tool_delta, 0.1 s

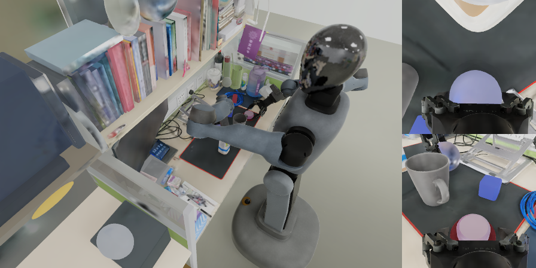R 321 1135 1129, -75 64 -16, -21 -1 98, 88. L 95 1122 1002, -8 93 36, -98 0 -21, 94. Camera 1158, 0 76 65, 100 0 0

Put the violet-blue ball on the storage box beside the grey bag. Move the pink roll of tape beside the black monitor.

R501501500500500500457 L499499499500500500459
